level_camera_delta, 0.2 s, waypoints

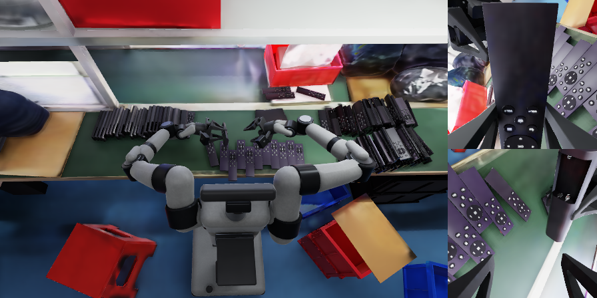R 126 999 583, -78 62 6, -53 -71 47, 63. L 8 1014 598, 97 23 -6, -23 81 -54, 41. Camera 1194, 1 89 45, 100 -1 0

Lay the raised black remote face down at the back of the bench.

R489487486496510516501 L519494501495493483489
